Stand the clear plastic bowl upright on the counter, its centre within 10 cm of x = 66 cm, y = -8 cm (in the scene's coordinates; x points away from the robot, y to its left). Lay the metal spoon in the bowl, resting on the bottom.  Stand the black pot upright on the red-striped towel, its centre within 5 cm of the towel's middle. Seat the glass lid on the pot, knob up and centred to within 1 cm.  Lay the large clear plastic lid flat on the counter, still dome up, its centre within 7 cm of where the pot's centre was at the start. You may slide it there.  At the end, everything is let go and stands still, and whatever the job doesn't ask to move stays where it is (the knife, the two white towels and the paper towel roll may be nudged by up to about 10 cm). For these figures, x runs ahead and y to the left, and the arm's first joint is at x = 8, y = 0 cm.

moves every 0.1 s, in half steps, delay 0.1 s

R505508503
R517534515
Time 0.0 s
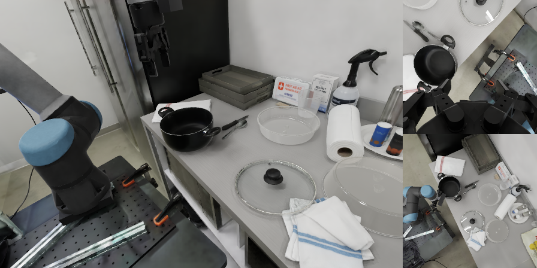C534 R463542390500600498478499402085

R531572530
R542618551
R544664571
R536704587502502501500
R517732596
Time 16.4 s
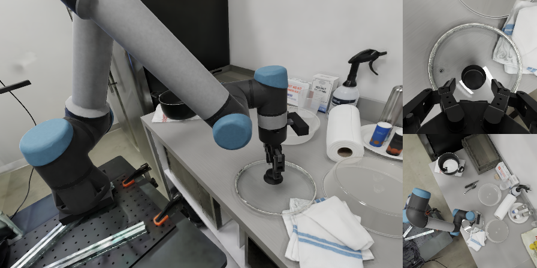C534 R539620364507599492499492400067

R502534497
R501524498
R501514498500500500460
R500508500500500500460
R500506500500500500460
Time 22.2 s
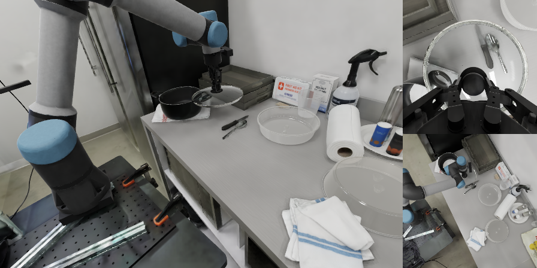C534 R501591478504600500526499403042

R309452663501486505490
R282448665500484504490
R319458629500488504490
R312458622500488504490
R329462602500490504490
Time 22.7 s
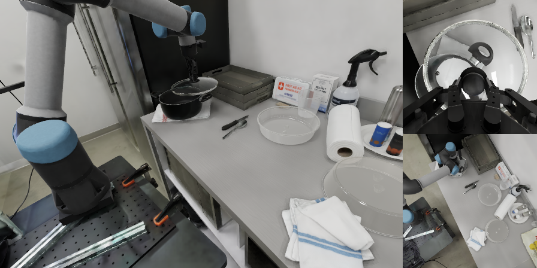C534 R474584502501600500533500405042

R358468580501492503490
R397478555499494502490
R435486533
R464492518
R482496510
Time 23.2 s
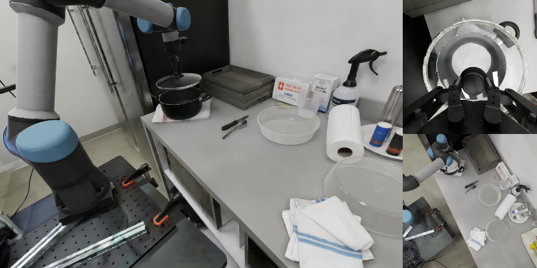C534 R455580512500600500536500407042

R491498504
R496498502
hold
hold
hold
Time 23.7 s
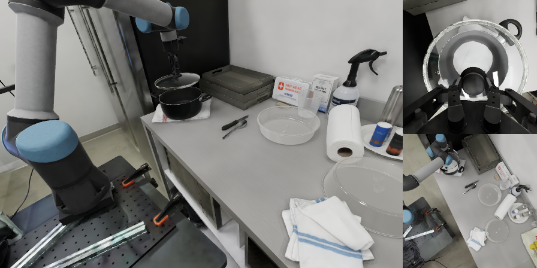C534 R453580513500600500537500407042

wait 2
R500512500
R498524499502500501490
R498536499
R498544499502500504490
R497550498
R498546496
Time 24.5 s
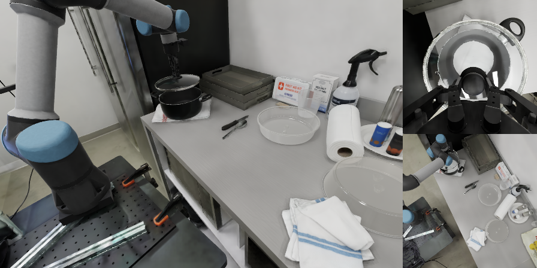C534 R453583513500600500537500407042

R498548496
R498548496
R498550496501500503490
R498552496
R498554496501500505490
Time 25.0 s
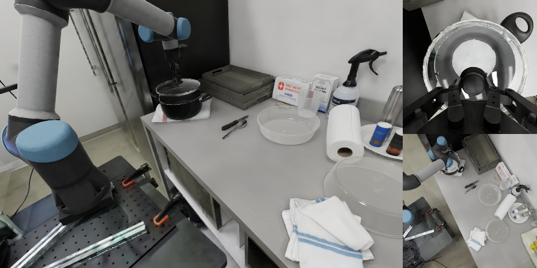C534 R453590513499600501537501407042

R500548496
R500542496
R500538496
R502534497
R501532498
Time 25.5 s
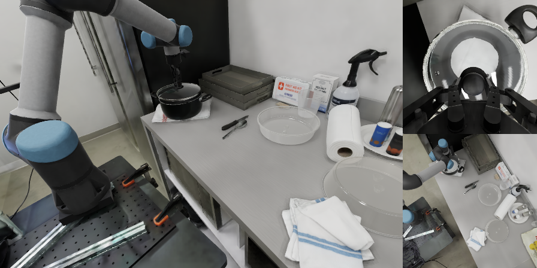C534 R453596513497600501537502407042

R507526500
R511520502501500498490
R509520501501500494490
R505520499504500489490
R502518497503500490490
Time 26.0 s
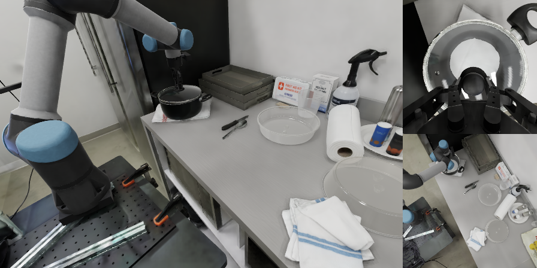C534 R453599514498600502537502407042

R499514497502500492490
R499508497503500495518
R499504497502500497518
R499500497501500498518
R498498499501500498518
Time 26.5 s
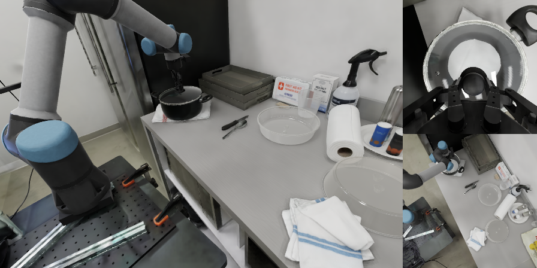C534 R454601513501600503537502407044

R498498499500500500514
hold
R499496497
R499496497
R499484497
R499474497
R500464500
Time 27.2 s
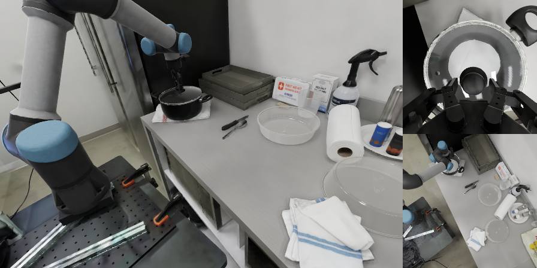C534 R454601513501600503537502407060

R500456500
R502456501
R502454504
R502452504
R502450504
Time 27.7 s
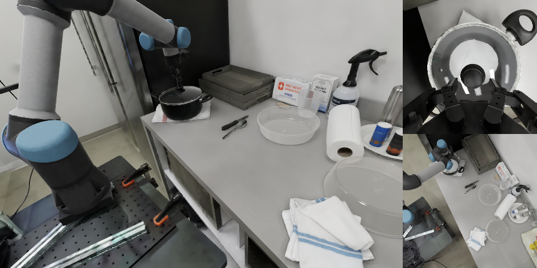C534 R453595513501600503537502407060

R502448504
R502452504
R502464504
R502476504
R502484504
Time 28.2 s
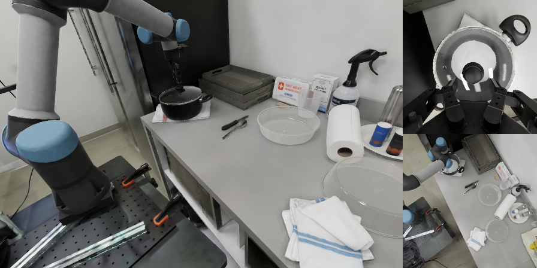C534 R453589513501600503537502407060

R502490504
R502494504
hold
hold
hold
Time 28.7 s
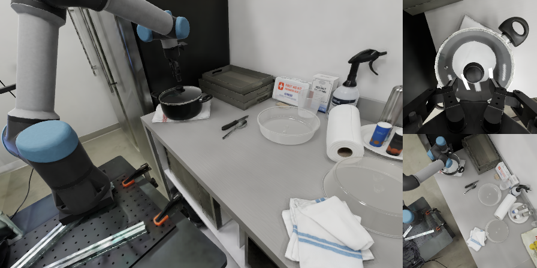C534 R454587513501600503537502407060

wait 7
R509506494
R533514480500496500500
R571526459498490499500
R613540433498484499500
R654554404497478501500
R686566374496474500500
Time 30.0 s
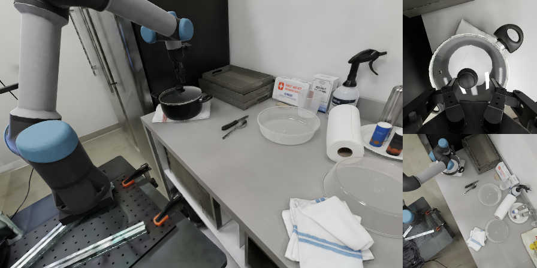C534 R461589510502600503540502408060

R708576345496470500500
R664562372496476500500
R666568352497474501500
R667570335496472502500
R672576312496470502500
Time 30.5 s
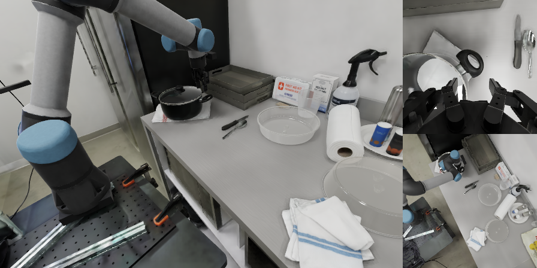C534 R488598490502600502552501415060

R635562346496476502500
R625562339496476502500
R612558341496476502500
R603556340497476501500
R589550353499478502500
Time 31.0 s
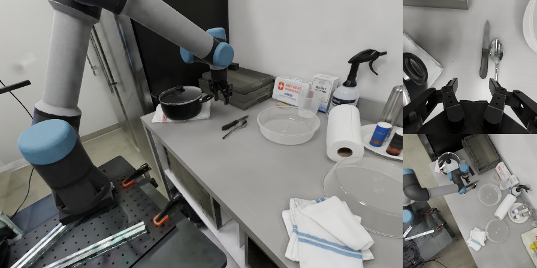C534 R510608466501600501563500423060

R566540383499484502500
R543528421499490502500
R523520453499494502500
R511512474
R504508489
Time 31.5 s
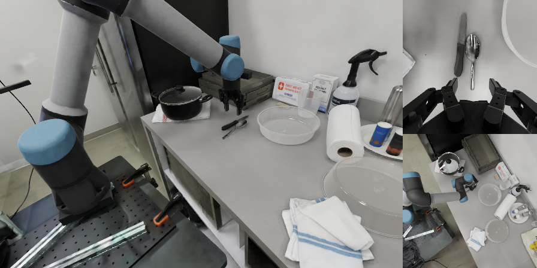C534 R519612450500600500569500428060

R501506494
R499506497
R499506497
R498504499
hold
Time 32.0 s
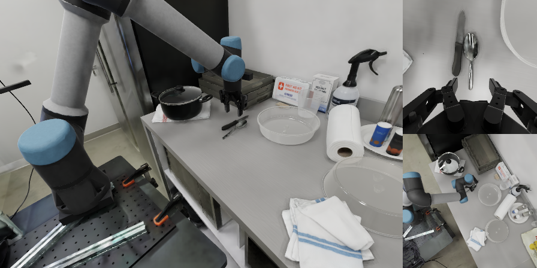C534 R520613449500600500570500428060

hold
hold
hold
R497510498500500500470
R491522495500500500470
R490532494500502500470
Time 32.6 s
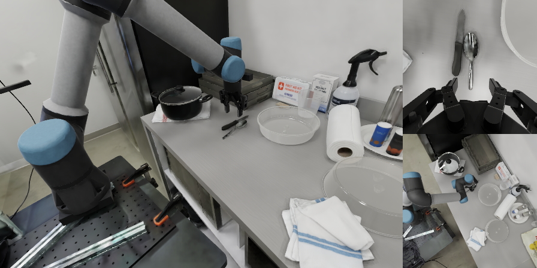C534 R519614449500600500570500428060

R485538493
R485542493500502500484
R485542493
R485542493
R485544493
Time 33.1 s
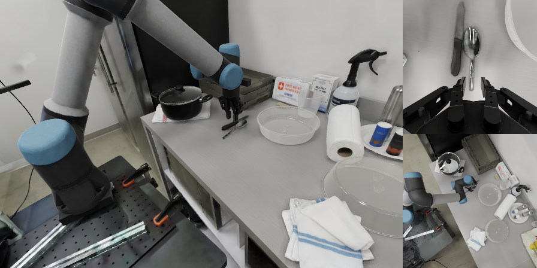C534 R517619448499600500569500428030

R484544492
R484546492
R484546492
R485544493
R490544494
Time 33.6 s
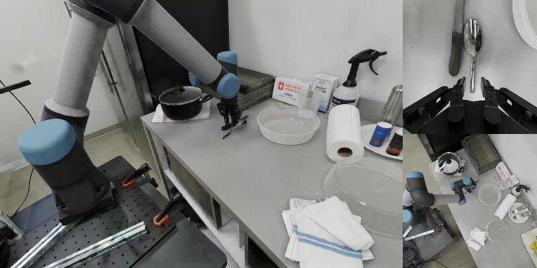C534 R515626447499600500569500428029

R493544496
R497546498
R498548499
R500540500
R500530500
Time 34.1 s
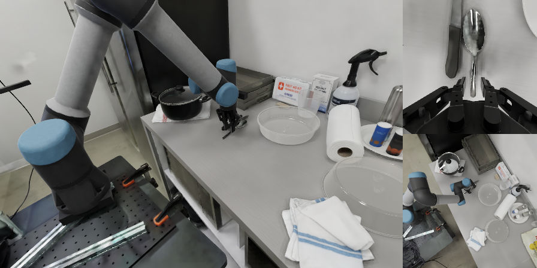C534 R514633446499600500569500428029

R500520500
R500512500
R502508501
R502504501500502500470
R502504501500502500470
